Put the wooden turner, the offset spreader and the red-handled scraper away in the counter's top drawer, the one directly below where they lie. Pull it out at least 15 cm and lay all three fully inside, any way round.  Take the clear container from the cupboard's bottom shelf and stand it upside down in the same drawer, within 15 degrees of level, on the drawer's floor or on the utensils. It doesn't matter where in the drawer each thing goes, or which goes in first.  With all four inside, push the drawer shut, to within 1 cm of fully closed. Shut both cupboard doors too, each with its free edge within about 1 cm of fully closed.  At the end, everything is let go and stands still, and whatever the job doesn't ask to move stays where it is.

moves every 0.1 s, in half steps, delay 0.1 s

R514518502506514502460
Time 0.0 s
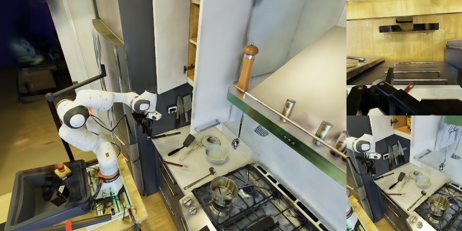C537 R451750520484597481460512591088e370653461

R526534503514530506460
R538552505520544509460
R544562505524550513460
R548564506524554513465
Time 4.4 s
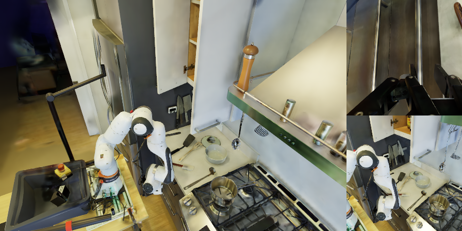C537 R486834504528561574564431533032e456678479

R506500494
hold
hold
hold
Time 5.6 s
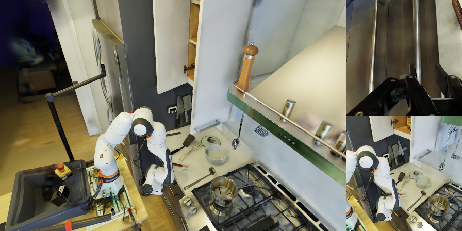C537 R487834503530560574564429531032e457679478

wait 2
R507520520
R515540540
R522558561
R516558553
R513554542
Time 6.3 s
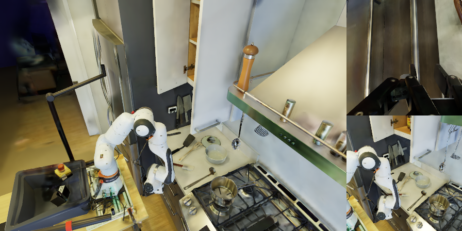C537 R489837509531559575564429530032e459682480

R513548532
R511532516
R508522506
R506512498
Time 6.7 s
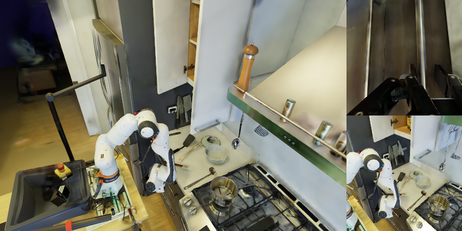C537 R490843514530559575564429530032e462687484

R506508498
R506504498496500500468
R506504498496500500468
R504504498496498500472
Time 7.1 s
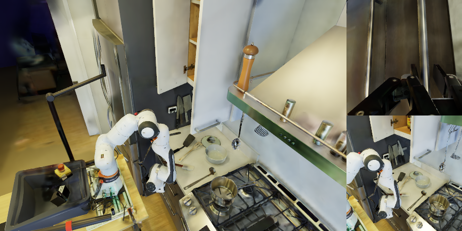C537 R491843514530559575564429530024e462688484

R500504500498498500481
R498502500498498500487
R498502500498498500487
R498502500498498500487
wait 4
R480502491496498506490
R462504485492498512490
R435504470487498522490
R409504457483498529490
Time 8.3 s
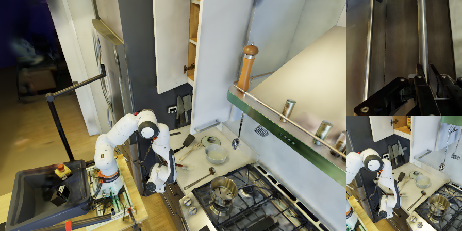C537 R491844514530560574564430531013e462687484

R384506444481498537490
R364506436481498541490
R352506429481498545490
R346506427481498545490
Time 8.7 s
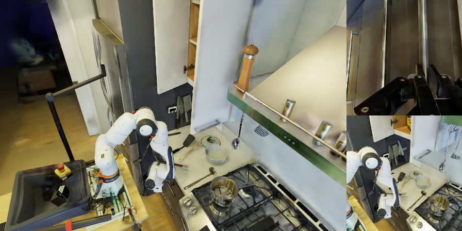C537 R484844510524568570571439535013e460684485

R374506440483498537490
R376506442483498537490
R378506442483498539490
R374506440481498541490
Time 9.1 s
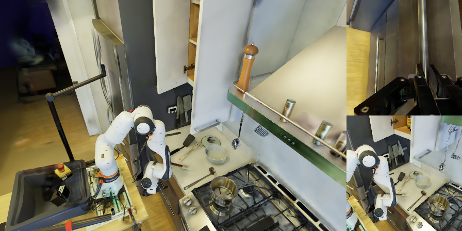C537 R470844503514575565579452538013e457680484

R394506451485498536490
R401506453485498532490
R409506457487498530490
R425506466489498524490
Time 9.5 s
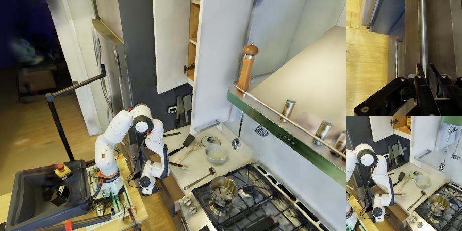C537 R461844499505579561583463541013e455678484

R439506472491498520490
R449506478493498516514
R457506481496498514514
R459506483496498514514
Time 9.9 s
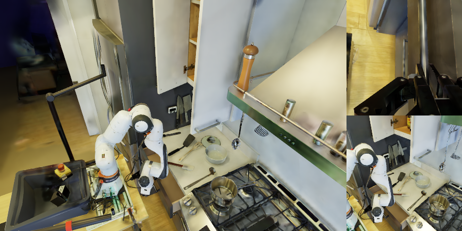C537 R457844497502581559585467542017e455677485

R464502487498498512506
R470500489500498510500
R472500491500498508500
R472500491500498508500
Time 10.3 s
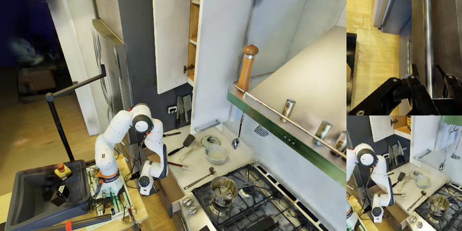C537 R456844496500582558585470542028e455678485

R476500491500498506500
R478500493
R482500495
R488500498
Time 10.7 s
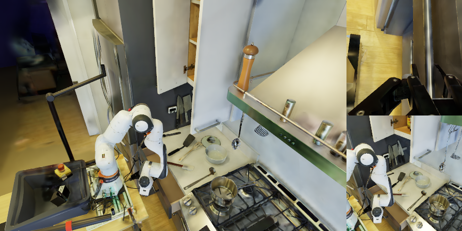C537 R454844495498582558586472543028e455678485

R495462474496500506500
R500424448492502510500
R512386428488502512500
R527356421484506509500
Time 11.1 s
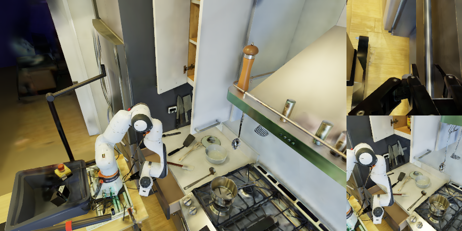C537 R451842490491583555586479546027e452675484

R557368464486508506500
R586392517490510500500
R598420555490508500500
R576448552494504500500
